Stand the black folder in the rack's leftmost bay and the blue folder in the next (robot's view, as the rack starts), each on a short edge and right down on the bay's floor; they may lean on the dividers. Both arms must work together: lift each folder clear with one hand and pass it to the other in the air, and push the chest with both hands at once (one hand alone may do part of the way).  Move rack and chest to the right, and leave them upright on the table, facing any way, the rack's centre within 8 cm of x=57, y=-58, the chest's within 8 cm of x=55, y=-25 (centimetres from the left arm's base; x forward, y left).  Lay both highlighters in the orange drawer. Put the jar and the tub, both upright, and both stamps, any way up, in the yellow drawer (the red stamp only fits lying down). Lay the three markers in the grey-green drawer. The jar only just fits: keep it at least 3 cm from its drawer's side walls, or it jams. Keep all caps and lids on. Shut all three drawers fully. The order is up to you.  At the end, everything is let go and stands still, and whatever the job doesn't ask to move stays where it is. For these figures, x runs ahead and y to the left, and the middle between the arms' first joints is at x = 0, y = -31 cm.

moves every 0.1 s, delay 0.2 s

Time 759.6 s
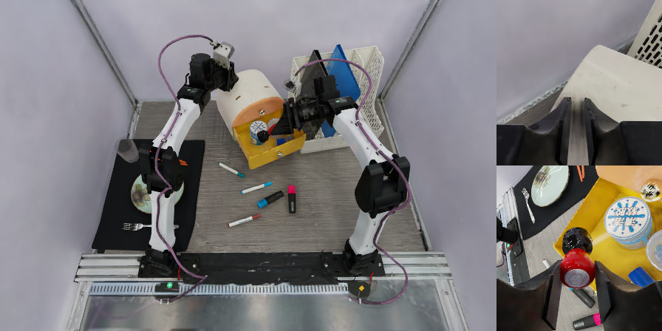C560 R514680392409538514534553578035 L482674449556526579582500442015

hold
L499502500
hold
R492514505500502500490
R484528511501503500490 L499502500
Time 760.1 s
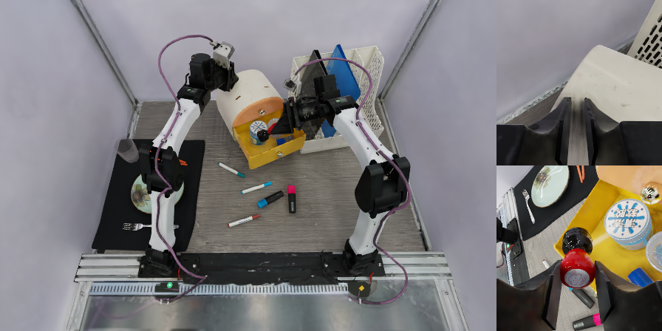C560 R514679392409538514534553578035 L482674449556526579582500442015

R479538510 L499502500
R478546508
R482544507499502500490 L499502500
R485542507500501500490 L499502500
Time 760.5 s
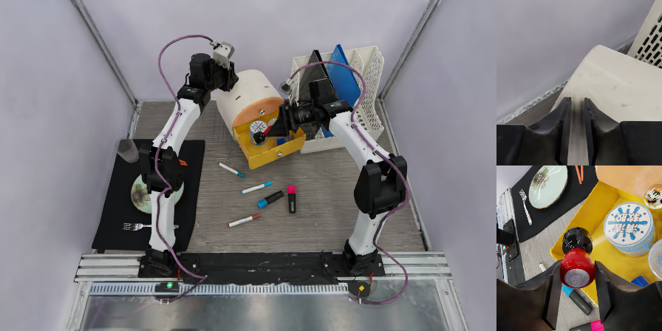C560 R510684392408538514534551579035 L482674449556526579582500442015

R491535507
R494532507498501499490 L499502500
R497528506496502498490 L499502500
R498527506495502498490 L499502500
